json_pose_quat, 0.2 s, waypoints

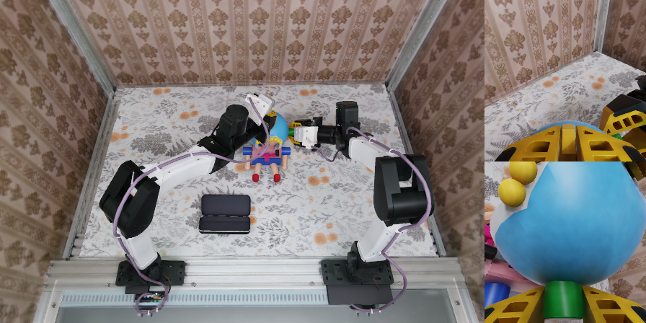R 407 -134 155, 37 85 -37, 72 -1 70, 24. L 412 -59 244, 72 -64 -25, -66 -75 1, 8. Camera -154 6 958, 49 2 -87, 0 -100 -3
{"right": {"position": [0.407, -0.134, 0.155], "rotation": [0.089, -0.444, -0.699, -0.554], "gripper": 0.024}, "left": {"position": [0.412, -0.059, 0.244], "rotation": [0.221, 0.741, -0.278, 0.570], "gripper": 0.008}}

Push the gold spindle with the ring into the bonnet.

{"right": {"rotation": [0.086, -0.435, -0.703, -0.556], "gripper": 0.000}, "left": {"position": [0.408, -0.060, 0.244], "rotation": [0.280, 0.696, -0.370, 0.548], "gripper": 0.000}}
